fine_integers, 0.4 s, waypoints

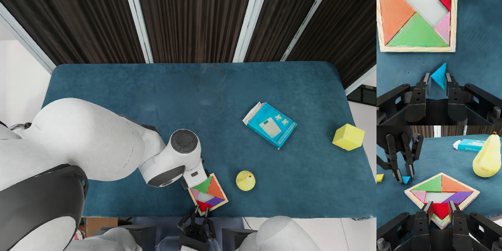R 134 -47 25, 87 -25 -42, -28 -96 1, 27. L 276 8 25, -3 -1 -100, -47 88 0, 22. Camera 103 -9 866, 40 2 -91, 3 -100 -1
13352,-4699,2546,24968,-3428,15975,2682,27589,835,2479,7540,-30167,86,2243

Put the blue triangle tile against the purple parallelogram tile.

12279,-4727,-244,25623,-3567,14907,2668,26969,488,5487,7966,-30387,-518,5
